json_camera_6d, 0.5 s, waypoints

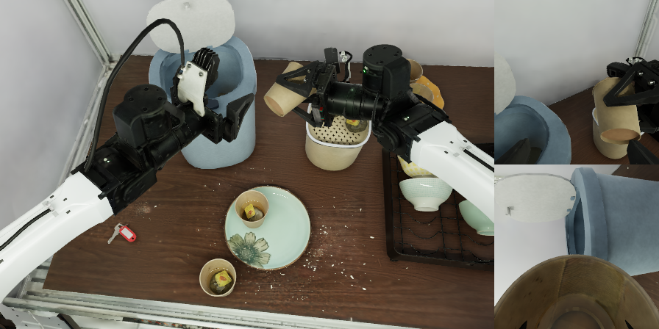R 75 -137 716, -87 -22 44, 29 48 83, 64. L -30 -130 655, 63 -61 48, 77 54 -33, 80. Camera 862, -7 -46 -89
{"right": {"position": [0.075, -0.137, 0.716], "rotation": [0.389, -0.849, 0.358, 0.293, 0.482, 0.826], "gripper": 0.064}, "left": {"position": [-0.030, -0.130, 0.655], "rotation": [0.060, -0.580, -0.812, 0.770, 0.545, -0.332], "gripper": 0.080}}

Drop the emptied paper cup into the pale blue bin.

{"right": {"position": [0.062, -0.137, 0.677], "rotation": [0.285, -0.944, 0.168, 0.291, 0.252, 0.923], "gripper": 0.062}, "left": {"position": [0.031, -0.105, 0.655], "rotation": [0.037, -0.562, -0.826, 0.751, 0.561, -0.348], "gripper": 0.081}}
